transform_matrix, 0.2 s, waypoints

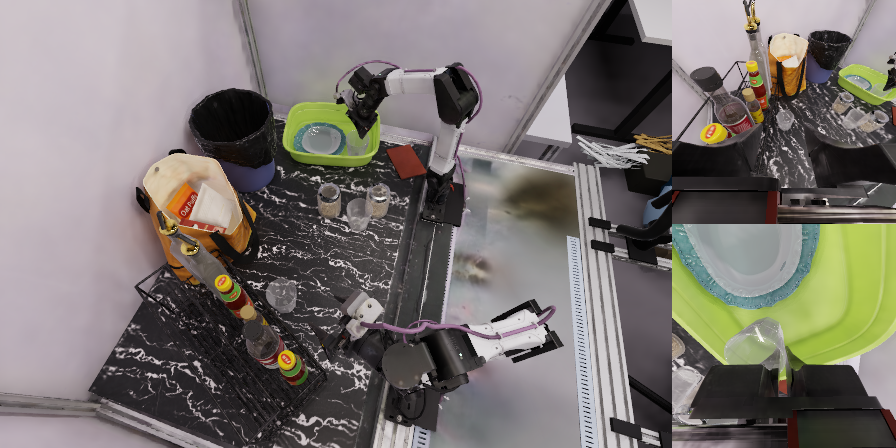R 314 -457 90, 37 -8 -93, -26 -96 -2, 6. L 213 281 344, 91 -41 -9, -41 -91 1, 69. Camera 142 451 972, 15 -49 -86, -96 -28 0
right matrix: 0.891 -0.261 0.371 0.314 -0.251 -0.965 -0.077 -0.457 0.378 -0.025 -0.925 0.090; gripper: 0.006
left matrix: 0.089 -0.413 0.906 0.213 -0.030 -0.911 -0.412 0.281 0.996 0.009 -0.094 0.344; gripper: 0.069

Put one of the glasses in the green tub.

right matrix: 0.900 -0.256 0.354 0.306 -0.256 -0.965 -0.046 -0.454 0.354 -0.050 -0.934 0.080; gripper: 0.000
left matrix: 0.089 -0.413 0.906 0.213 -0.030 -0.911 -0.412 0.281 0.996 0.010 -0.094 0.344; gripper: 0.070
